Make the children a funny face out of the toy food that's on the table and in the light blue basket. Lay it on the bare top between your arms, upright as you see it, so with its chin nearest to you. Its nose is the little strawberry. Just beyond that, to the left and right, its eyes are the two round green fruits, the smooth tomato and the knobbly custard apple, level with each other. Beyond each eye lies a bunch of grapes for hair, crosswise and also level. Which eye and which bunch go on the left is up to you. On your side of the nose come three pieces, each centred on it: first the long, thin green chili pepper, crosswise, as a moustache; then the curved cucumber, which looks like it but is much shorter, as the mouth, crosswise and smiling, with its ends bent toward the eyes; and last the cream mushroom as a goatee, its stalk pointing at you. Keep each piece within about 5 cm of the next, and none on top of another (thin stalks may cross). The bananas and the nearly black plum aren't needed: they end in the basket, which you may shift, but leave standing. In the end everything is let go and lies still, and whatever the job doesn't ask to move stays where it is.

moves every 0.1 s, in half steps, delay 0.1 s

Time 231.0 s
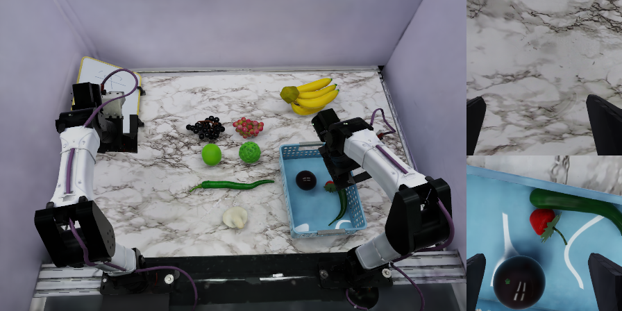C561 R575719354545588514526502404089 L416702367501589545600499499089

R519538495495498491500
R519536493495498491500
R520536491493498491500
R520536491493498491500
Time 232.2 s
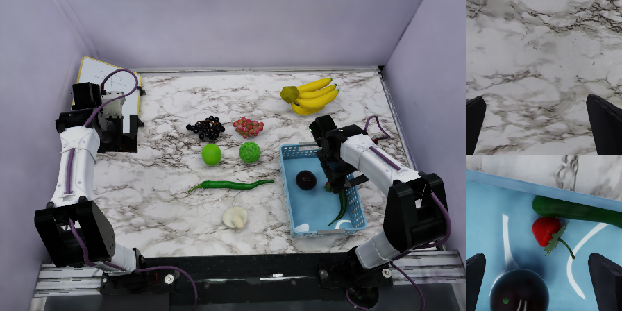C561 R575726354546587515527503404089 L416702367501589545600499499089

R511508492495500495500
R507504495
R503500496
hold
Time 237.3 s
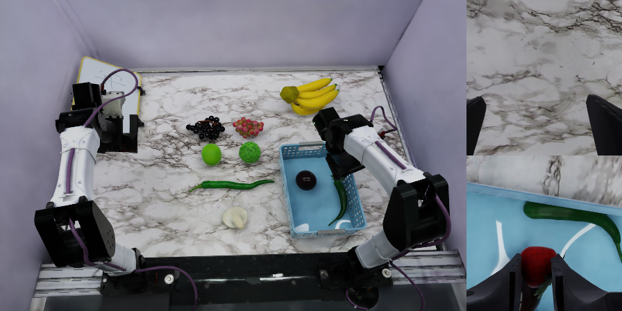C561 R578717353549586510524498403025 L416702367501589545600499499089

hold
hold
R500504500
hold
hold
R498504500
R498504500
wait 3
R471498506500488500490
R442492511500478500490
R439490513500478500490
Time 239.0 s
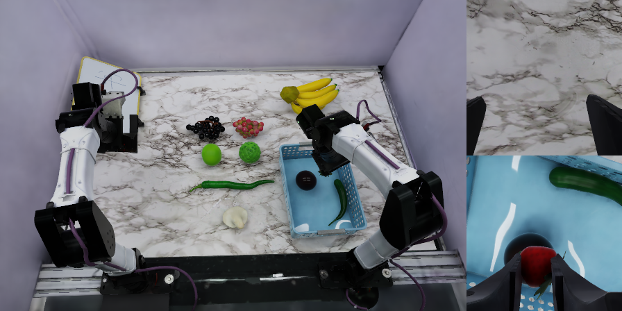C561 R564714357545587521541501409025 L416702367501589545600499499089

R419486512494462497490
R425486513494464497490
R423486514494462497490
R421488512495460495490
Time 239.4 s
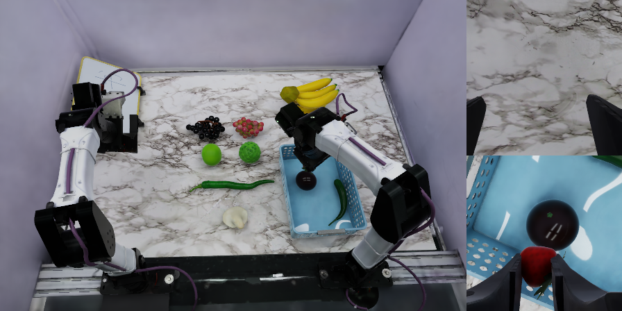C561 R553711360541587528554502416025 L416702367501589545600499499089

R426488509497462495490
R420488510497460495490
R419488512497458495490
R425488515497462495490
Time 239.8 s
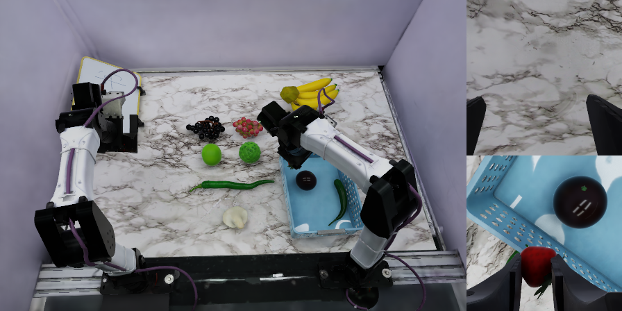C561 R541709361536587535568501427025 L416702367501589545600499499089

R421488514497460495490
R417488514497458495490
R423488512497462495490
R417490512497460495490
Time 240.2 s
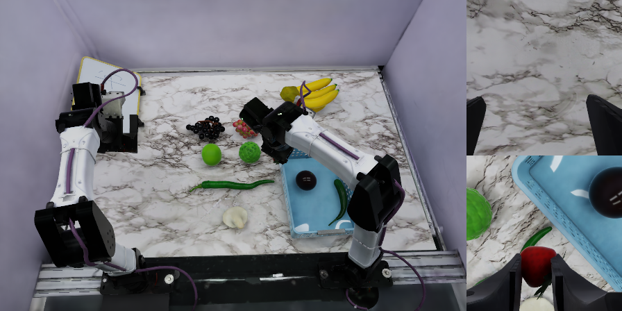C561 R527706365528586542582501442025 L416702367501589545600499499089

R415490511495458495490
R422492510497460495490
R418498510497458495490
R416506509497456495490
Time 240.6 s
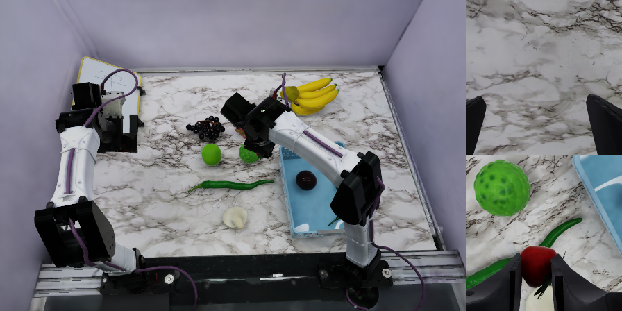C561 R517705367522586545589501455025 L416702367501589545600499499089

R420506510497460495490
R420526510496458497490
R422544508498456498490
R430546509498460498490
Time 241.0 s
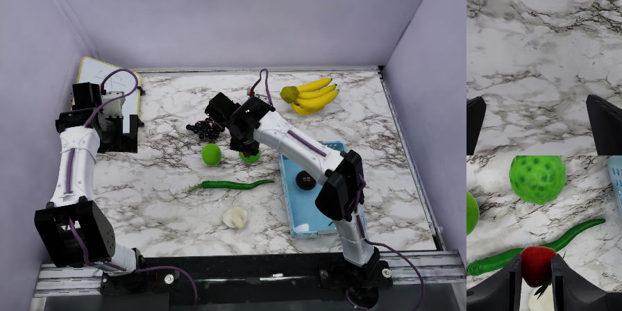C561 R506706368515587547596498472025 L416702367501589545600499499089

R435562512502468500490
R444580512502476502490
R450592512503482505490
R460600510503488505490
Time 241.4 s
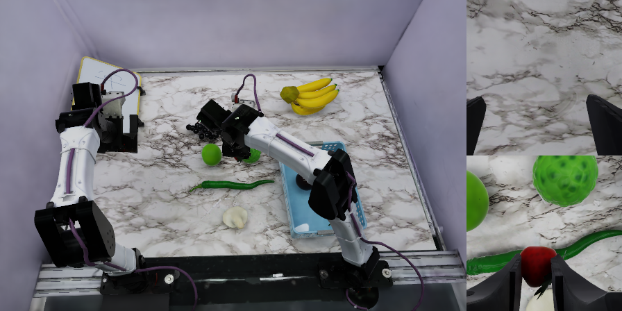C561 R500716369511588547599496486025 L416702367501589545600499499089

R464596511503490505490
R468584509505492505490
R470564510505494507490
R472552508505494507490
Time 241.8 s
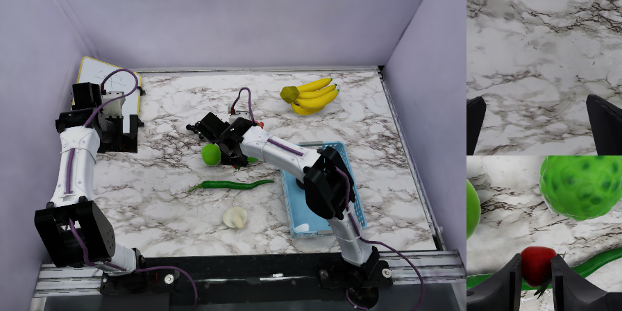C561 R499728369510588546599495488025 L416702367501589545600499499089

R475546506505496507490
R477546505503496505490
R482544501
R482538501
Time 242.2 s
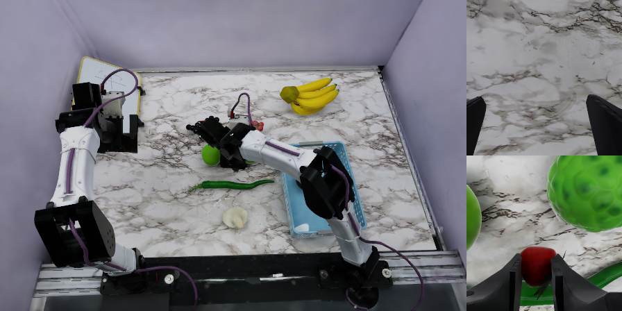C561 R498732370508588548599497488025 L416702367501589545600499499089

R484536500
R484534500
R486538498
R488540498
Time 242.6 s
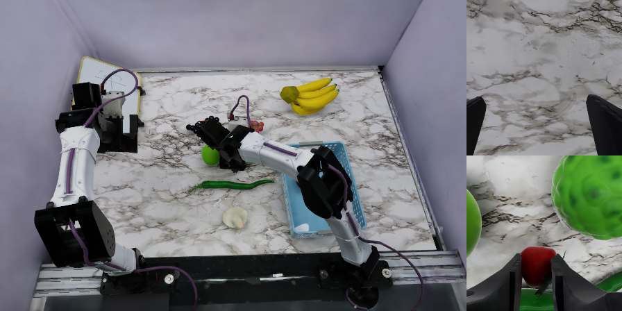C561 R497734370508587548599498488025 L416702367501589545600499499089

R488536496
R486528498
R486522498
R486518498
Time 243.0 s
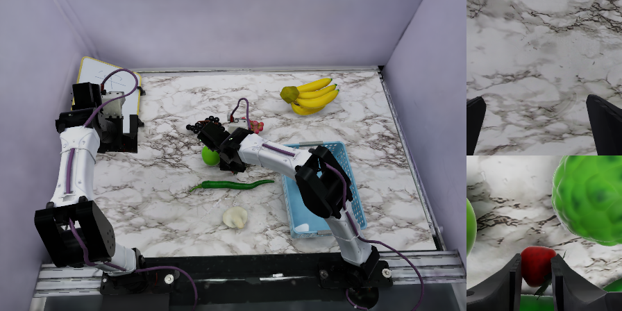C561 R498737370508587548599498488025 L416702367501589545600499499089

R488520496
R488520496
R490518497
R492512497
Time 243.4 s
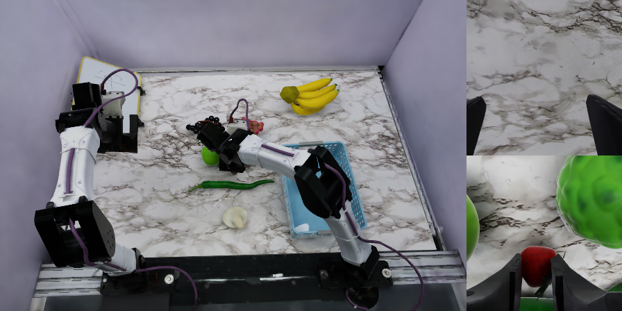C561 R497738370507587548599498489025 L416702367501589545600499499089

R496504499
hold
hold
R502498500500500500531
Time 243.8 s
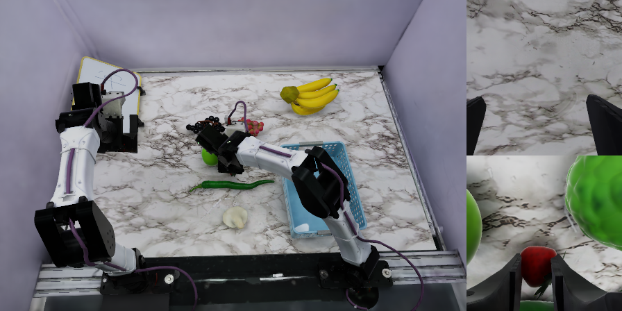C561 R496739370507587548599498490025 L416702367501589545600499499089

R502498500500500500531
R502498500500500500528
hold
hold
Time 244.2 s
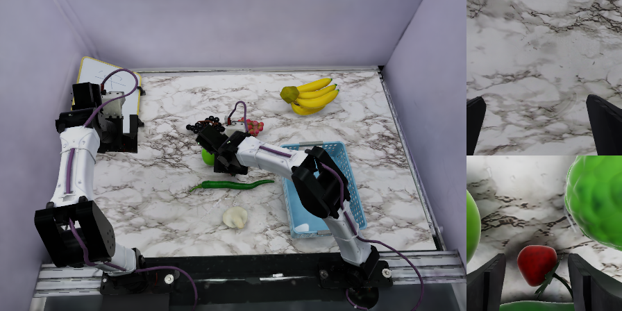C561 R496740370507587548599498490054 L416702367501589545600499499089

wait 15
R500484500
R500470500
R500444500
R500418500500498500500
R499400469497484504500
R502394434493470503500
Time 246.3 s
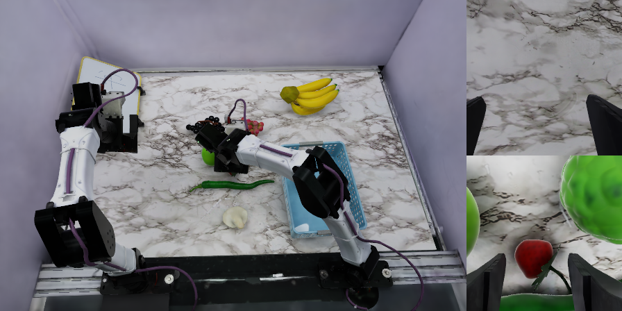C561 R496735370507588547600497491054 L416702367501589545600499499089

R509414404490464502500
R507442388488460500500
R507474388486462496500
R511494392485464494500
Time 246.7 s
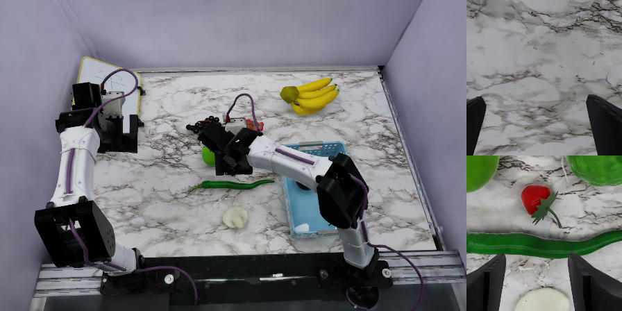C561 R497723356497589545600500508054 L416702367501589545600499499089

R510496398487466494500
R509488400488466496500
R507480404490468498500
R505478412490470498500
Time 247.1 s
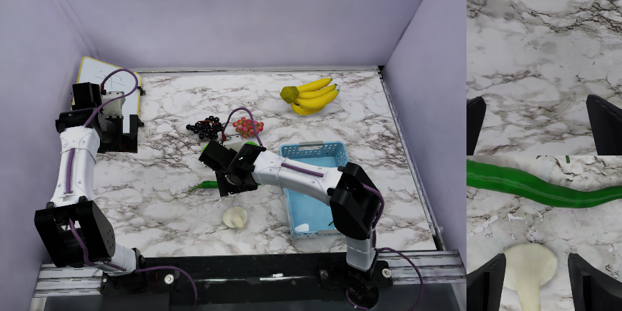C561 R499723343493592539597497522054 L416702367501589545600499499089

R506484422490474498500
R508490434490478497500
R510496449493482495500
R509500457495486495500
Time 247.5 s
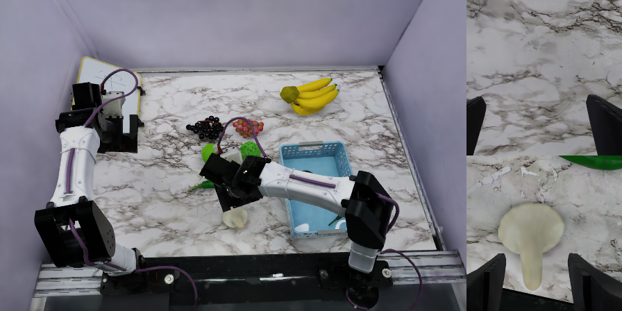C561 R499721332488593534593499535054 L416702367501589545600499499089

R507504465494488497500
R509508467496490497500
R505506470496492499500
R500504474498492500500
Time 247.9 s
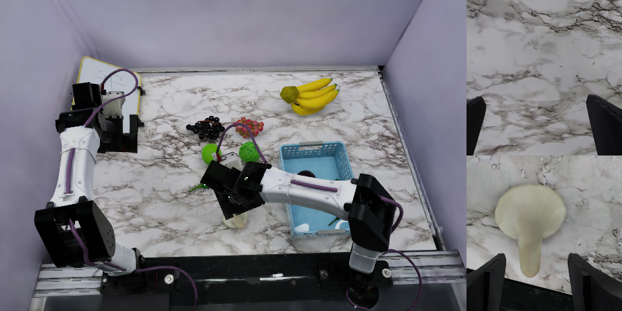C561 R501723328489594531592497540054 L416702367501589545600499499089

R495502477498492502500
R493502479500492502500
R495500483499494504500
R492496489
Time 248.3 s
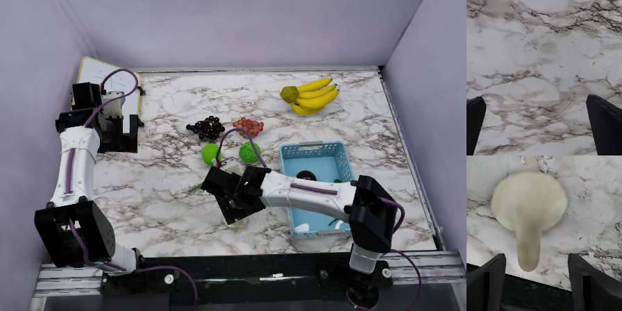C561 R501724325490595530591496542054 L416702367501589545600499499089

R491494493
R491492495
R493494495
R493494495
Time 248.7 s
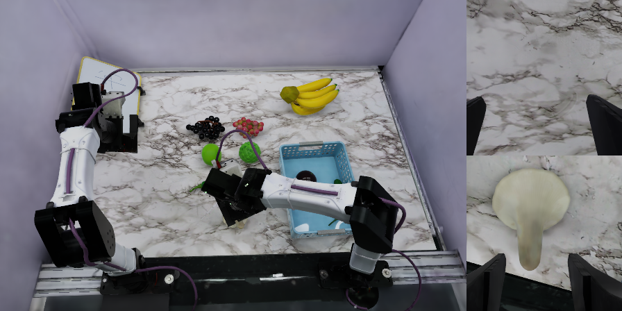C561 R501724325489595530590497542054 L416702367501589545600499499089

R495494495
R494496497
hold
hold
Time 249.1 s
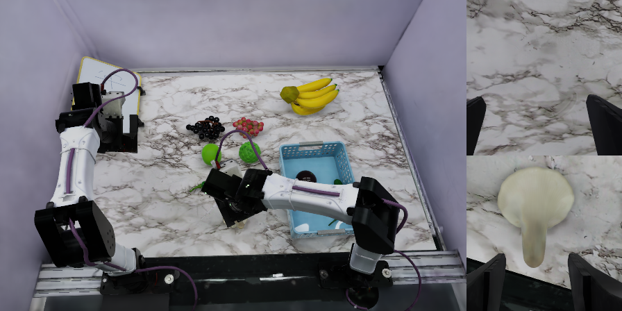C561 R500723324487594530590499543054 L416702367501589545600499499089

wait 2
R498520500
R494536501500502500500
R494546499
R494538499
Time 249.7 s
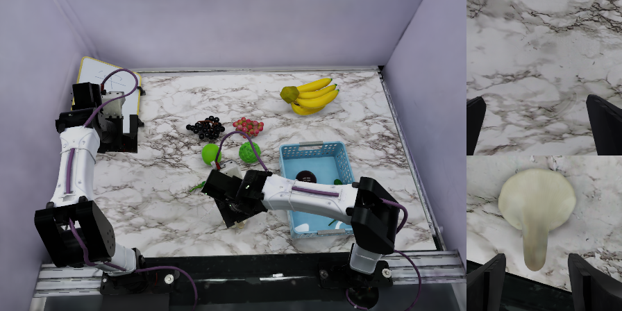C561 R500725324486594530590499543054 L416702367501589545600499499089

R494538501
R496540501
R500546502499504496500
R502546500497504493500
